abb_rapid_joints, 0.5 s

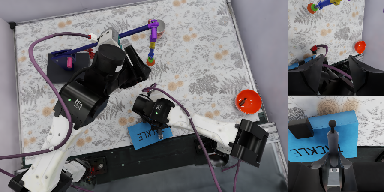R joints 57 98 69 -62 -1 57, 126 -54 69, -1 0 -100, 0 -100 0, 14. L joints -42 97 115 -60 2 -53, 298 -11 327, 53 -51 -68, -1 -80 60, 50. Camera 116 9 883, 18 -3 -98, -18 -98 0
T_ROB_R: MoveAbsJ [56.9,97.6,69.2,-61.8,-1.0,57.0], vmax, fine, tool0;
T_ROB_R: g_MoveTo 14.3;
T_ROB_L: MoveAbsJ [-42.5,97.3,114.6,-60.3,2.1,-53.4], vmax, fine, tool0;
T_ROB_L: g_MoveTo 49.7;

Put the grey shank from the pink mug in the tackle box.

T_ROB_R: MoveAbsJ [45.5,73.3,41.2,-56.1,-1.1,52.4], vmax, fine, tool0;
T_ROB_R: g_MoveTo 0.0;
T_ROB_L: MoveAbsJ [-51.1,102.7,96.3,-67.9,-0.7,-62.5], vmax, fine, tool0;
